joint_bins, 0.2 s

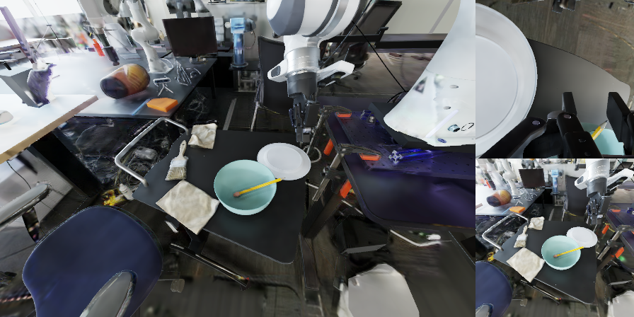R joints 23 17 -25 -154 68 136 -78, 306 70 145, -15 55 -82, -18 80 57, 30. Camera 430 471 437, 11 -71 -70, -99 -14 -2

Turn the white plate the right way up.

122 149 137 138 141 120 111 87
